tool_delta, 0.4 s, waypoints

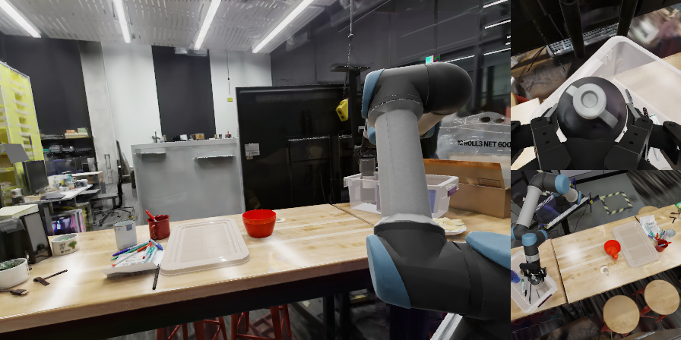R 547 141 1214, 11 82 57, 98 0 -18, 69. Camera 382, -1 13 99, 100 6 0

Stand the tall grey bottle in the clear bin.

R486500520500499501460
